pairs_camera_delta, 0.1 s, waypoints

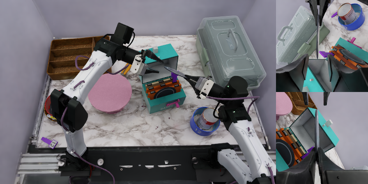R 198 -58 800, -85 -45 27, 38 -88 -28, 3. L 81 -103 791, 93 36 8, -37 89 26, 36. Camera 956, -1 -48 -88

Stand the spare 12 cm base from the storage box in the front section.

R: position x=+0 y=+0 z=+0 rotation rx=+0.5 ry=+0.1 rz=+0.4 grip=-3 | L: position x=+1 y=-1 z=+0 rotation rx=+0.2 ry=+0.0 rz=+0.0 grip=+1
